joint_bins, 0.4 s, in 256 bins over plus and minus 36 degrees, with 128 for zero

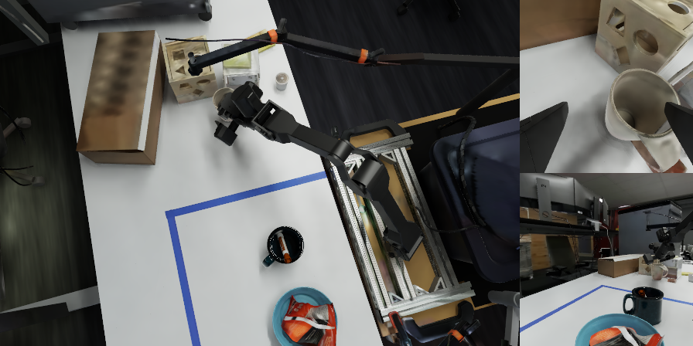R joints -53 134 107 -12 0 -11, 380 -511 126, 46 -62 -63, -72 -68 15, 85. Camera 403 -43 1078, -7 -25 -96, -96 27 0

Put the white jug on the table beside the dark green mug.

129 146 148 125 129 128 96
